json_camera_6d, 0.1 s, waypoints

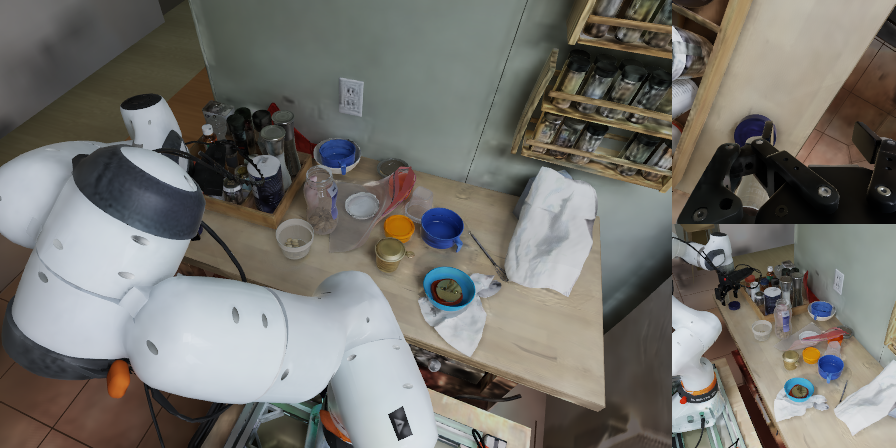R -332 3 976, 3 64 77, 10 76 -64, 80. Camera 854, 0 -64 -77
{"arm": {"position": [-0.332, 0.003, 0.976], "rotation": [0.994, -0.098, 0.045, 0.104, 0.763, -0.638], "gripper": 0.080}}

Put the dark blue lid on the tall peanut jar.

{"arm": {"position": [-0.364, -0.024, 1.004], "rotation": [0.990, -0.118, 0.081, 0.142, 0.759, -0.636], "gripper": 0.080}}
